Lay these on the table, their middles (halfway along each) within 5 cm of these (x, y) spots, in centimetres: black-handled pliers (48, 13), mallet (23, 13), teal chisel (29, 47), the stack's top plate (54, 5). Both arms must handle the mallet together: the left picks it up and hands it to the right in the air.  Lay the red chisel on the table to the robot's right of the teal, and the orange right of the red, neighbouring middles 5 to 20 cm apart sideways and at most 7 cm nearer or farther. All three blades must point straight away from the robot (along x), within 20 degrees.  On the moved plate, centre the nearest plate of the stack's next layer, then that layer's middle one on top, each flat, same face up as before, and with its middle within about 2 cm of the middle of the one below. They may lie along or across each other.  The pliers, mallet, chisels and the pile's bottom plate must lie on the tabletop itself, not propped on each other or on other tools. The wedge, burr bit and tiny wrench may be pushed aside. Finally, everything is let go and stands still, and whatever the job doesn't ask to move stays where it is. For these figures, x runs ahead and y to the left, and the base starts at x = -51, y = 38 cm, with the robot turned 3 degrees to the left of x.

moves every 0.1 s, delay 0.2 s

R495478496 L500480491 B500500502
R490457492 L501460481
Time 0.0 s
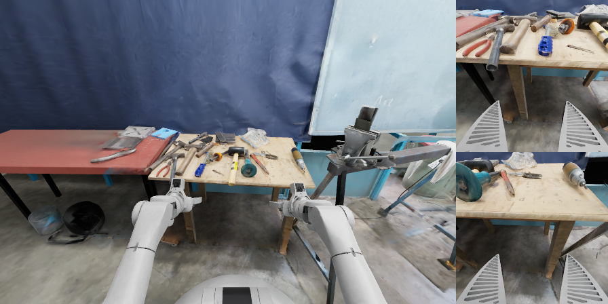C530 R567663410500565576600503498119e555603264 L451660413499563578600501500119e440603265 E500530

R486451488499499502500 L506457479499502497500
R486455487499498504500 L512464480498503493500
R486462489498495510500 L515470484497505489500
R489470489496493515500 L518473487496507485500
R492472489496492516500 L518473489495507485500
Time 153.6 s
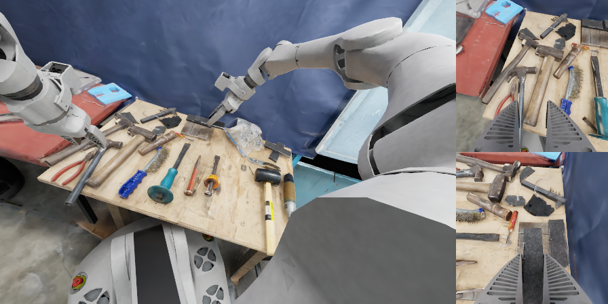C544 R512625423454588510517497599039e582522339 L428610346498590543600500505055e393481253 E473547

R513495498
R514496498500502501490
R511496499
R512497499
R513498497500501500490
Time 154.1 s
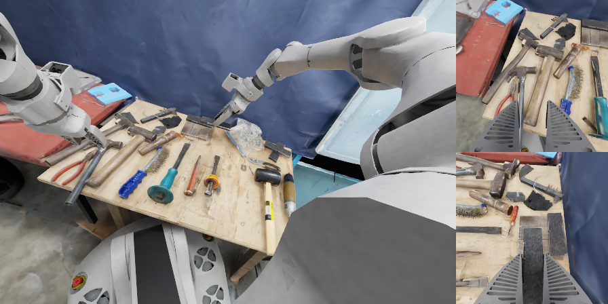C544 R518623422454588512519497598039e588520336 L428610346498590543600500505055e393481253 E473547

R513497497500502500490
R513496498
R514497499
R514497498500502500490
R513497497
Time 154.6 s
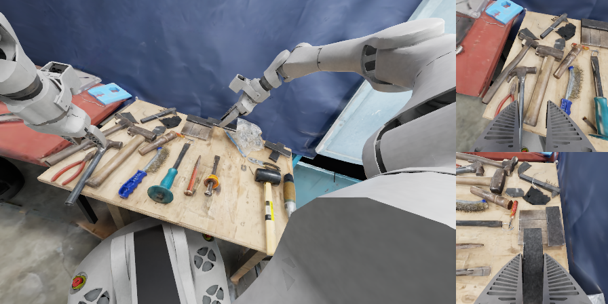C544 R526622420454588512521497598039e593519333 L428610346498590543600500505055e393481253 E473547

R511497498
R511498497500502500490e510504492
R512499497e511505491
R513499497500502501490
R514500497
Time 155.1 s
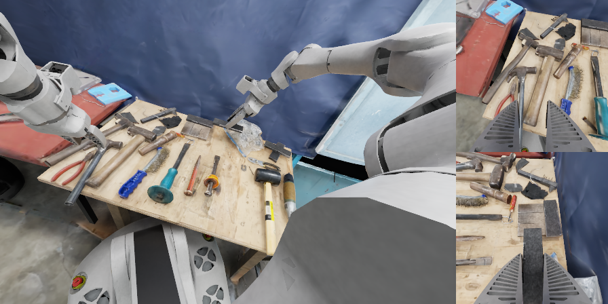C544 R532621419455588514524497597039e597520330 L428610346498590543600500505055e393481253 E473547

R513499497500502501490
R513499498
R513498498
R511498498500501500490
R511498499
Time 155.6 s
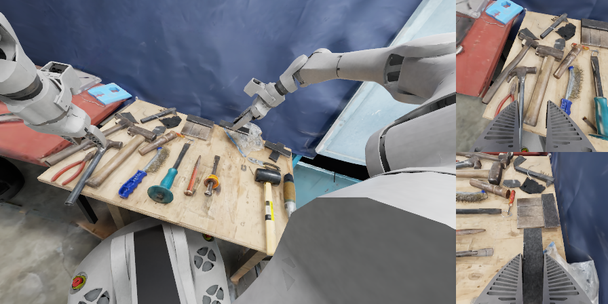C544 R540622418455588515526497597039e601521327 L428610346498590543600500505055e393481253 E473547

R512499498500502500490
R514500498
R513499499501502501490
R514499498
R513498498500501501490
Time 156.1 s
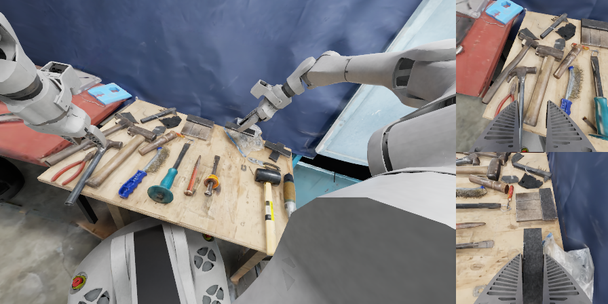C544 R547622417456588516529497596039e604521324 L428610346498590543600500505055e393481253 E473547

R512498499e504495495
R511499500501501500490e503494496
R507494502502501501490
R507493503501502501490
R513498499
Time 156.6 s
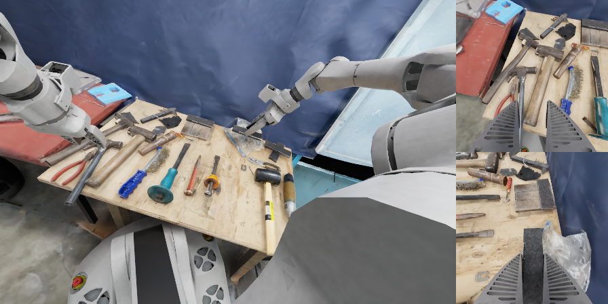C544 R553622416456588517530497595039e607521321 L428610346498590543600500505055e393481253 E473547

R514499498
R514499499501502501490
R513499499
R512498499500501501490e504498495
R510498499e502496497
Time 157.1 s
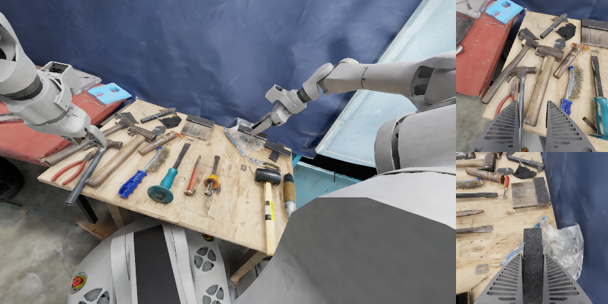C544 R562622414456588518533497594039e609521318 L428610346498590543600500505055e393481253 E473547

R508495502501501500490
R509496501
R513499499501502501490
R514500499
R513499499500502501490
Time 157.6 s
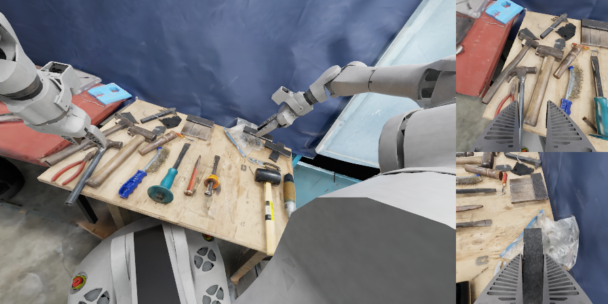C544 R568622414457588519535497594039e611522316 L428610346498590543600500505055e393481253 E473547

R513499499
R513499499
R511499500500501500490
R511500500
R513501500
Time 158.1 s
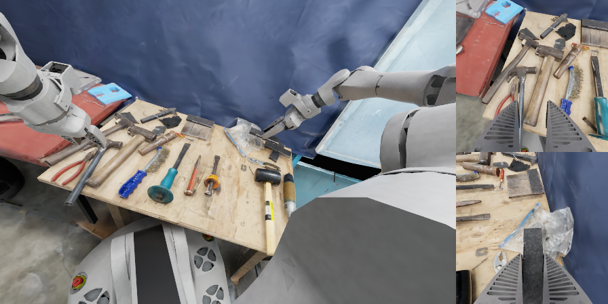C544 R575622414457588520537497593039e612523314 L428610346498590543600500505055e393481253 E473547

R514503500501501500490
R514504500
R513502501
R513502500500501500490
R511500501
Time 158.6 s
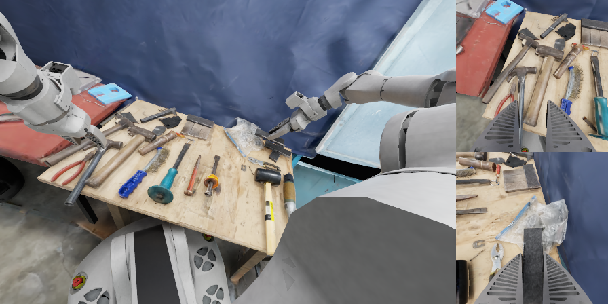C544 R582623413458588521539497592039e612524313 L428610346498590543600500505055e393481253 E473547

R509499502
R509501503500501501490
R509502504
R511504503
R511504502500501501490
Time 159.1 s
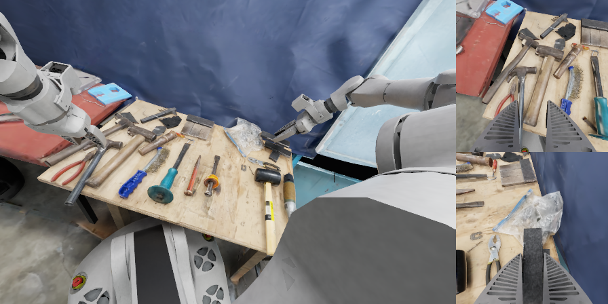C544 R589624414458588521540497591039e612525314 L428610346498590543600500505055e393481253 E473547

R511504502
R511504503
R511505503501500500490
R509505502
R504507502
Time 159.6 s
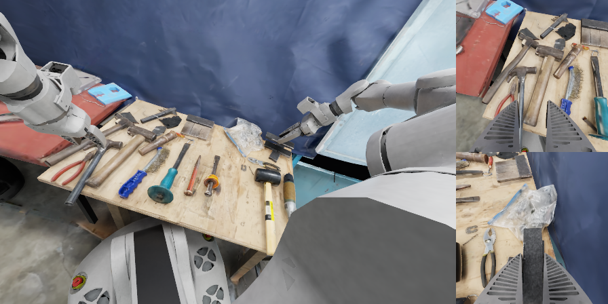C544 R597627415458588522542497591039e610528317 L428610346498590543600500505055e393481253 E473547

R501511502
R501515500
R501516501
R501515500
R500513499
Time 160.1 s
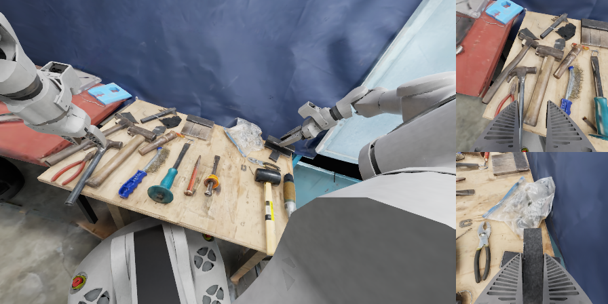C544 R599631416458588523542497591039e608531318 L428610346498590543600500505055e393481253 E473547

R498509500
R496507501e498500503
R496506501e498500502
R497501504501500500517
R497500504501501500517
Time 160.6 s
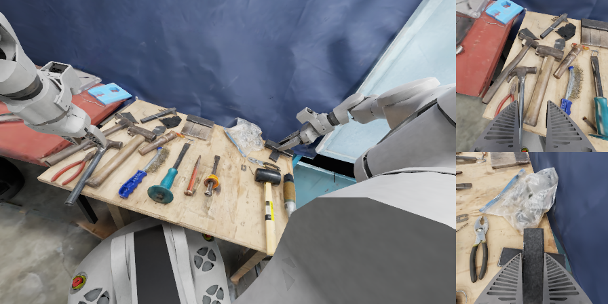C544 R599637415458588522542497591039e607534320 L428610346498590543600500505055e393481253 E473547

R498500503500501500516
hold
hold
R498500500
R498500500
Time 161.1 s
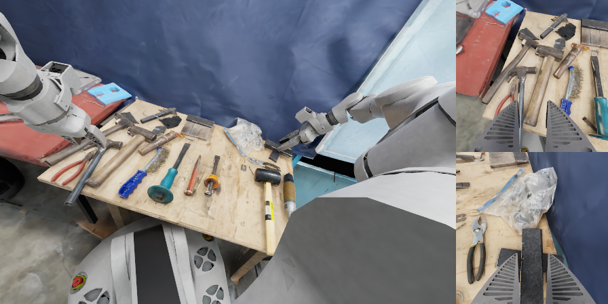C544 R599636416459588522542497591053e607533320 L428610346498590543600500505055e393481253 E473547

R497481501
R496463502
R482453509
R471455512503500502500
R478470511503500502500
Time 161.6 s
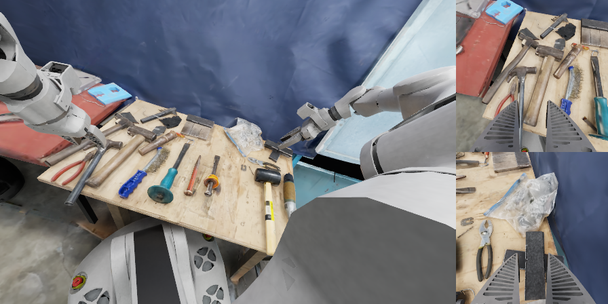C544 R597628414459589520542498591053e609528318 L428610346498590543600500505055e393481253 E473547

R492486507e502500497
Re501505498
R502504496
R502504496
R500502497
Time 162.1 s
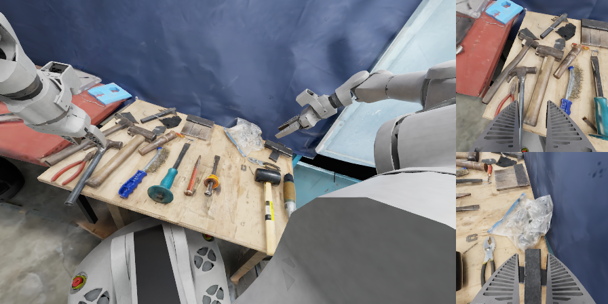C544 R591620418458588523542496590053e610523316 L428610346498590543600500505055e393481253 E473547

R500501498
R502501499
hold
hold
hold
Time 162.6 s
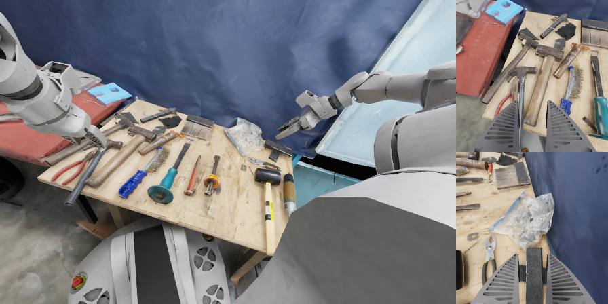C544 R591620417458588523542497591053e611523316 L428610346498590543600500505055e393481253 E473547

hold
R497501506501504502460
R495503511502508503460
R494505513502510504466
R494502512502508504490
R495503511502508503500
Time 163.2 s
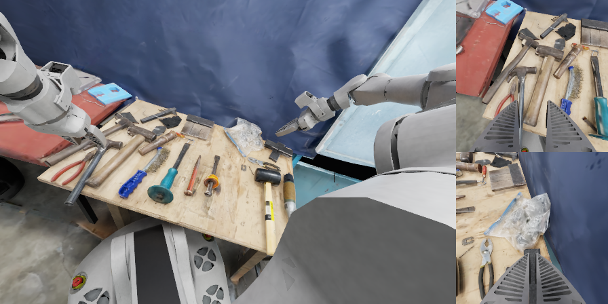C544 R590622421457586529551497586000e611524315 L428610346498590543600500505055e393481253 E473547

R495505512502510504500
R493503515502510505500
R496503512502508503500
R497506509502508503500
R494503512502510504500
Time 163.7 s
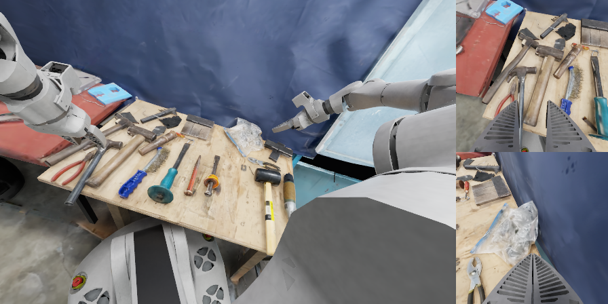C544 R587624427457582538563497577000e612526314 L428610346498590543600500505055e393481253 E473547

R494504514502510504500
R495503511502508503500
R497506509502509503500
R495505512502510504500
R495506512502510505500
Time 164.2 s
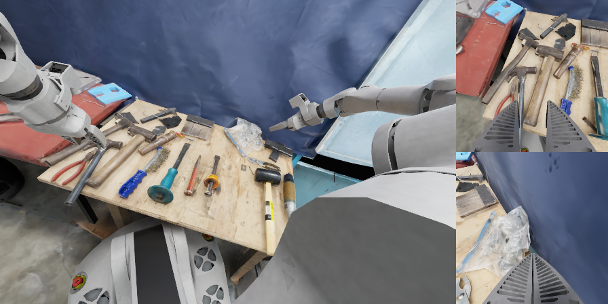C544 R585626432459578547574499567000e612527313 L428610346498590543600500505055e393481253 E473547

R497507508501508503500
R497509506501504501500
R496510507
R497512508500501500500
R499508506
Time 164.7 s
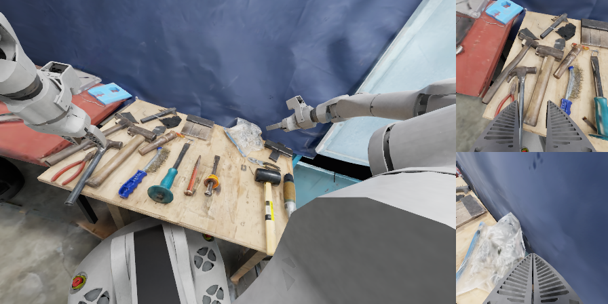C544 R583629436461575553581501559000e612529313 L428610346498590543600500505055e393481253 E473547

R499510504
R497511506
R497513505
R498509503
R495507501
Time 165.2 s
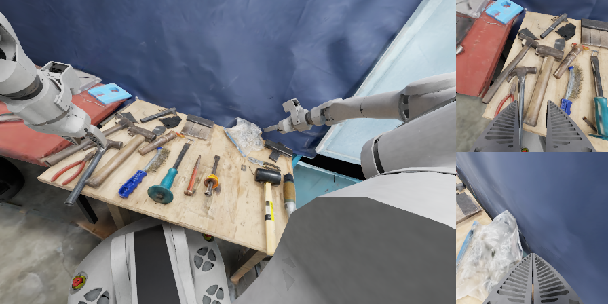C544 R583635439461576553582501558000e610530317 L428610346498590543600500505055e393481253 E473547

R492506500
R494503501
R494500500
R493498498
R495497497e503493497
